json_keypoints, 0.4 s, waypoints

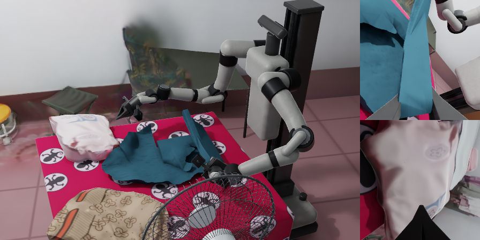R 629 -244 141, 84 5 -53, 53 3 85, 0. L 312 151 94, -27 -95 -17, -63 4 78, 21. Camera 928 1435 1275, -28 -78 -56, -94 34 0
{"right": {"points": [527.7, -249.9, 204.7, 623.6, -244.7, 132.1, 634.3, -244.1, 149.0]}, "left": {"points": [345.0, 264.3, 114.8, 299.5, 151.6, 109.9, 325.1, 149.9, 78.4]}}

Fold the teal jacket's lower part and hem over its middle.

{"right": {"points": [527.7, -250.1, 204.7, 623.6, -244.8, 132.1, 634.2, -244.3, 149.0]}, "left": {"points": [336.6, 266.1, 100.2, 296.8, 152.6, 93.9, 306.4, 151.9, 76.4]}}
